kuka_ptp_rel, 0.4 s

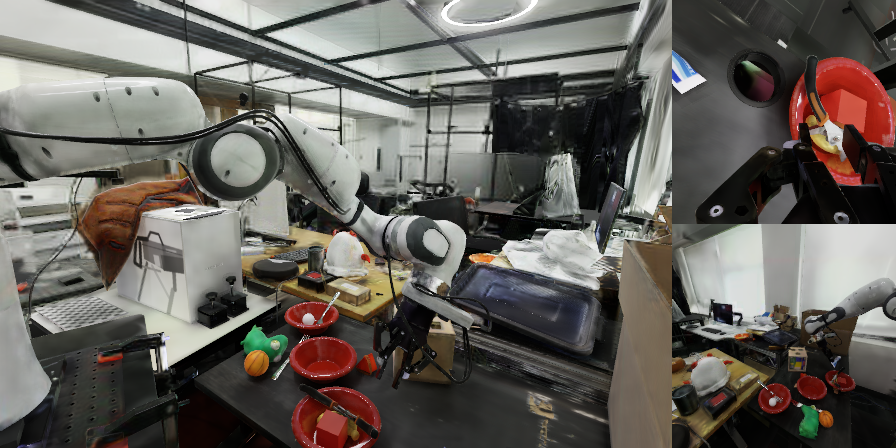R joints -8 79 -6 -46 -6 88 -60, 578 -166 131, -63 -9 -77, -62 67 42, 33. Camera 164 -563 564, 57 80 -21, 82 -58 1

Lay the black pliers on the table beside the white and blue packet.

PTP_REL {A1 1.19, A2 -0.13, A3 -2.18, A4 -6.18, A5 -3.15, A6 3.97, A7 0.41}
